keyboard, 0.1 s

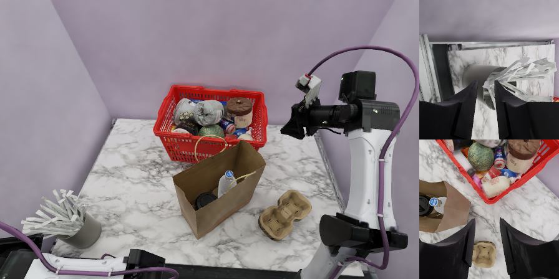R 244 455 441, -60 53 60, 71 1 70, 40. L -506 650 159, -61 59 52, 13 -57 81, 27. Camera 833, 0 76 65, 100 -1 0

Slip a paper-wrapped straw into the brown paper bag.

L> x27
